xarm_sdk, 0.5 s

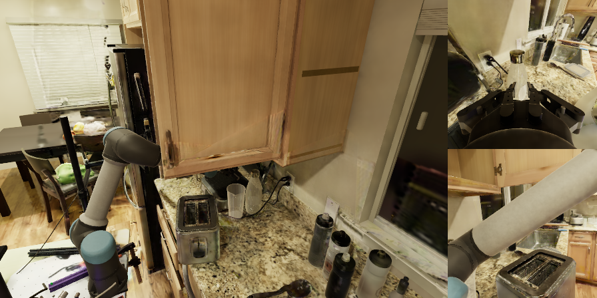R 685 159 232, 50 -73 -47, -81 -58 4, 26. Camera 127 -846 919, 39 82 -42, 90 -43 0
arm.set_servo_cartesian([684.6, 159.2, 232.2, 175.1, -61.7, -50.2])
arm.set_gripper_position(260)

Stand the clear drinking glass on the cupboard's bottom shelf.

arm.set_servo_cartesian([688.6, 162.0, 214.2, 173.2, -61.9, -49.1])
arm.set_gripper_position(261)
